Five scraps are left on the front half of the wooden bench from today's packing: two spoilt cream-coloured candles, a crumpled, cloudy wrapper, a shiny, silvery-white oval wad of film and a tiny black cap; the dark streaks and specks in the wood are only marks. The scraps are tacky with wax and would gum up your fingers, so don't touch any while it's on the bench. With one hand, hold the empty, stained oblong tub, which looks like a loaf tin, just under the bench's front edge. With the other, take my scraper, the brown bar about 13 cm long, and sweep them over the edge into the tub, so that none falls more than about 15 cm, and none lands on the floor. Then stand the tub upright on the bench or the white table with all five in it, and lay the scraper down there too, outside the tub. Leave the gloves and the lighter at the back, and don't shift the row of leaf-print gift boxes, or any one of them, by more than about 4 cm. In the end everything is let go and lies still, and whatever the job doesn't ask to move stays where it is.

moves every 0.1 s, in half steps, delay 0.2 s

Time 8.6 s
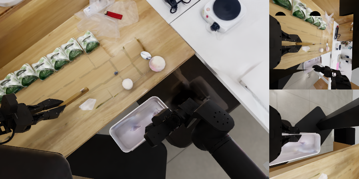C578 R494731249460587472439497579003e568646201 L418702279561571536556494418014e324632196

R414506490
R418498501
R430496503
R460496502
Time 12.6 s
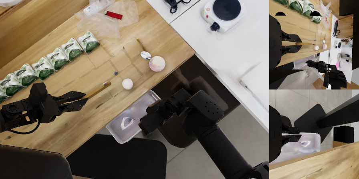C578 R495733262459586471438497578003e563653209 L441702292562571533554492416014e336658221

R553498545e508486535 L549500600503512500490
R541498537e508486532 L540500573500510500490
R534500529 L529500554500508500490
R518500516 L516500526
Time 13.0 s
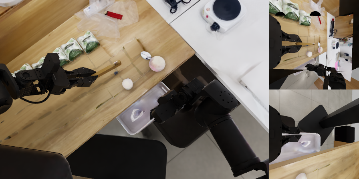C578 R505733270459587471438497579003e564652214 L450702311565571528546493411014e344662241

R508498506 L508498509
L504498499
L503498500
L503498500
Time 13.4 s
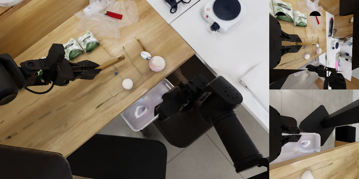C578 R507733272459587471438497579003e564651216 L451702315565571527544493411014e347662246

L504498502
L503498500
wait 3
L500524500
L500546500
L498554491
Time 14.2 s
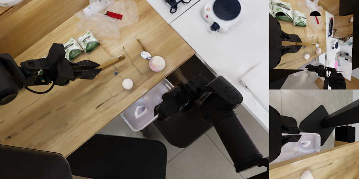C578 R507733272459587471438497579003e564651216 L452702315566570528544494411014e347663246

L498546491
L506526479
Re506490508 L512516467
Re508490509 L525504446
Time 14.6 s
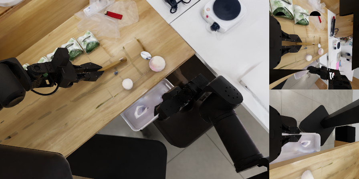C578 R507733272459587472439497579003e564650216 L452711314565570527544493411014e347664243

L535502430
L540502420
L539502419
L538502420
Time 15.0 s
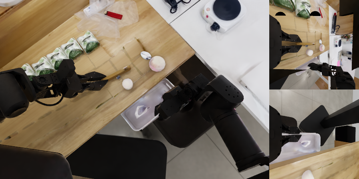C578 R507733272459587472438497579003e565650216 L458711302565571528545494411014e348666238

L537500423
L535500427
L535500427e524520457
L532502429e524518457
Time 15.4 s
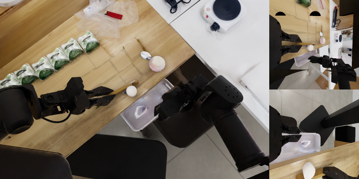C578 R507733272459587471438497579003e565649217 L465711288565571528545494411014e351670231

Re505492509 L532500429
Re505490509 L515478464
L500454497
R506500508 L495454541
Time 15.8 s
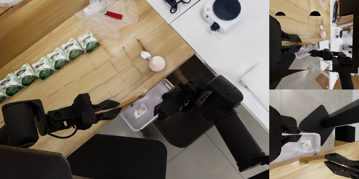C578 R507733272459587471438497579003e566649217 L471710275565571526544492410014e356673226

R513500513 L497466557
R525500521 L499480581
R530500527 L501486602
R537500532 L502488625e515482597
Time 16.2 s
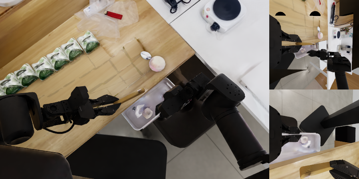C578 R510733274459587471438497578003e565649219 L470703285566571526543492410014e360674233

R538500533 L504488631e513472604
R537500532 L509492637
R531500529 L519498630501502502490
R523500522e500488528 L528500622
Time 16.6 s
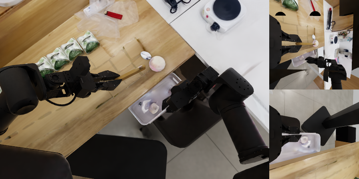C578 R517733280459587471438497579003e564649223 L472701310566570526544492410014e364670251

R520500518e503486526 L531502617501502502490
R513500510 L527504586
R508500504 L517504564501502502490
L510504531
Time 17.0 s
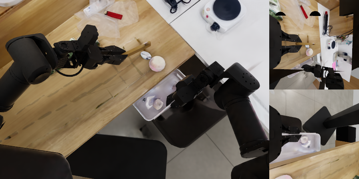C578 R521733283459587472438497579003e564648227 L478701332566570526542493410014e370664265

L503502513
hold
hold
hold
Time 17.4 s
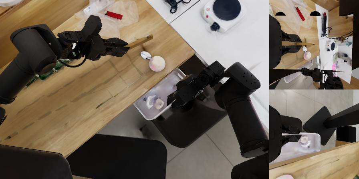C578 R521733283459587471438497579003e564647227 L479702336566571525541493409014e373662269

hold
hold
hold
L500522500
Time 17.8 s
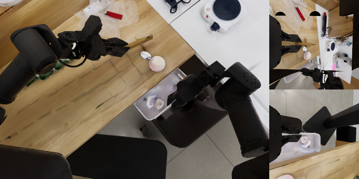C578 R521733283459587471438497579003e564647227 L479702336566571525541493409014e373662269

L500544500
L498554491
L498546491
L503528482
L509516470
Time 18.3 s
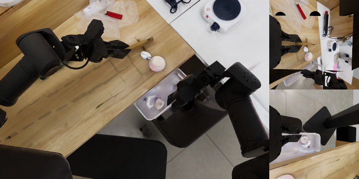C578 R521733283459587471438497579003e564647227 L479710336566570525541494409014e373664267

L520506452
L527502442
L527500436
L527500436
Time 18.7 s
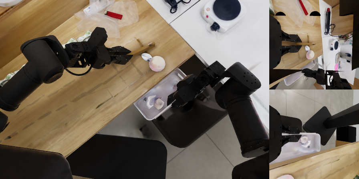C578 R521733283459587471438497579003e564647227 L482711328566571526542494409014e374666263

L527500439
L527500439
L523502443
L522502445
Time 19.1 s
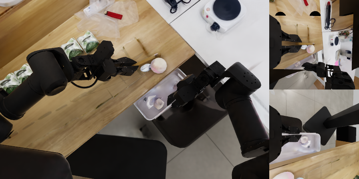C578 R521733283459587471438497579003e564647227 L488711317566571526542494409014e376670258

L521502449
L520502452
L521502449
L522502448
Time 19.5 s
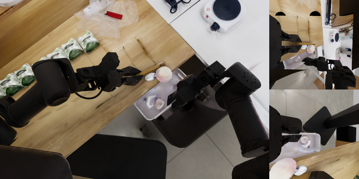C578 R521733283459587471438497579003e564647227 L492711308566570526542494409014e378674253

L524502444
L523502443
L505482465
L488462492
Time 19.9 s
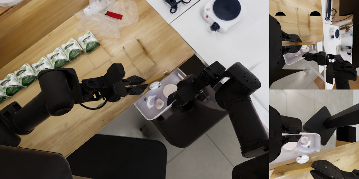C578 R521733283459587471439497579003e564647227 L496711298566570526542494409014e380676249

L488468510
L498486507e495494512
Le494496508
L495502504
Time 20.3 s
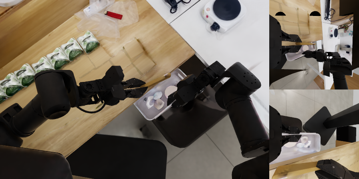C578 R521733283459587471439497579003e564647227 L496706296567570525541493409014e381676248

L496502501
L496502501
hold
hold
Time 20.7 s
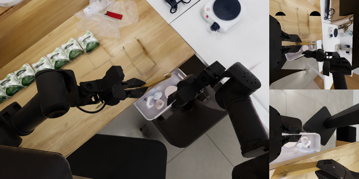C578 R521733283459587471439497579003e564647227 L495706297566570525541493409014e381676249

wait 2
R517500486 L479500497
R533500470 L458500493
R540496464 L427502490501500502490
R533490465 L408500485504500502490
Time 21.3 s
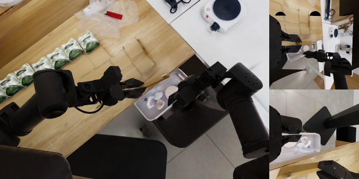C578 R524733281459587472438496579003e566646225 L491707296566571525542494409014e375675248

R520468481 L395502486
R511450491 L394500481503500500490
R506416501500504500498 L388502484504500502490e379444454
R507392499 L388502481e381430450
